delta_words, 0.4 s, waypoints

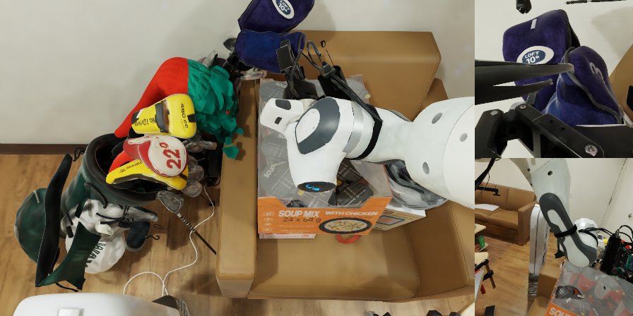R 127 576 564, -4 7 100, 49 87 -4, 89. Camera 906, 0 89 45, 100 0 0

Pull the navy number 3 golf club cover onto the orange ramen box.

R left 2 down 10 away 24 tipnear 1 tipright 1 close 1
